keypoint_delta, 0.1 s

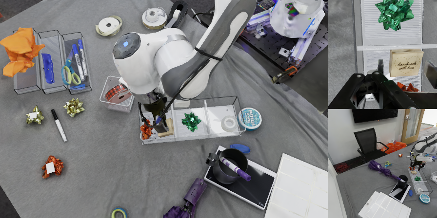R 5 802 364, 25 97 -7, 4 -8 -100, 64. Camera 863, 0 89 45, 100 0 0

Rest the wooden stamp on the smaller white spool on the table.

R496515494498503499502497491
